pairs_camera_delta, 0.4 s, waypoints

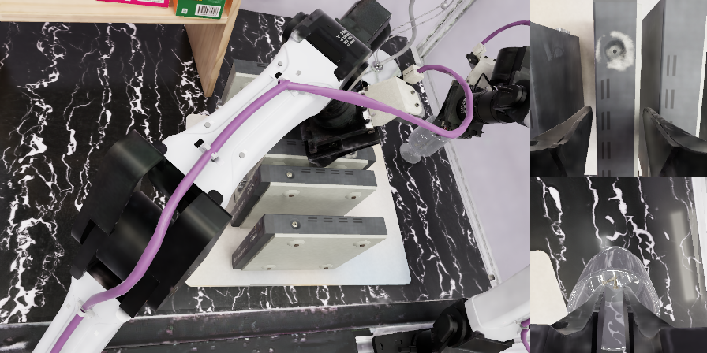R 362 -103 886, -17 -11 98, 95 26 19, 15. L 91 -44 649, 35 38 86, 11 89 -44, 43. Camera 697, 29 -44 -85

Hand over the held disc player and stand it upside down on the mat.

R: position x=+6 y=-13 z=-33 rotation rx=+0.4 ry=-1.7 rz=-1.2 grip=-1 | L: position x=-6 y=+1 z=+17 rotation rx=+0.7 ry=-2.0 rz=+1.3 grip=-4
